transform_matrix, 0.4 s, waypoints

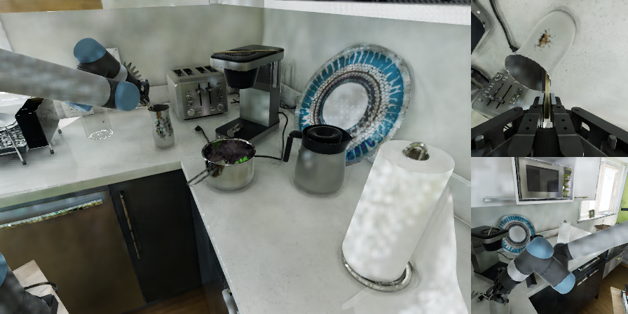R 393 572 197, 44 52 -73, -90 23 -38, 7. Camera 354 -481 540, 30 80 -52, 93 -37 -2
matrix: 0.032 -0.899 0.437 0.393 -0.821 0.226 0.524 0.572 -0.570 -0.375 -0.731 0.197; gripper: 0.007

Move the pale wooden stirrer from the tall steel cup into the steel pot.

matrix: 0.034 -0.900 0.435 0.389 -0.822 0.222 0.524 0.574 -0.568 -0.375 -0.732 0.208; gripper: 0.000
